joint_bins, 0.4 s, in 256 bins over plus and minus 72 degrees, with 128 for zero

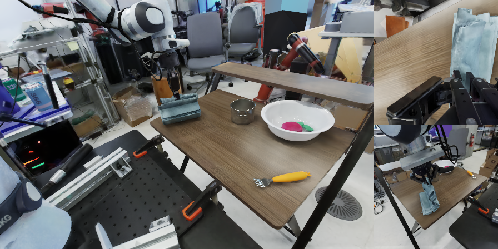R joints 67 38 -39 -110 17 128 42, 503 261 125, -11 -24 -97, 37 89 -26, 9. Camera 183 -328 425, 42 72 -55, 80 -58 -14

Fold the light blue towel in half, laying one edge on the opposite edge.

129 149 130 159 116 101 129 0
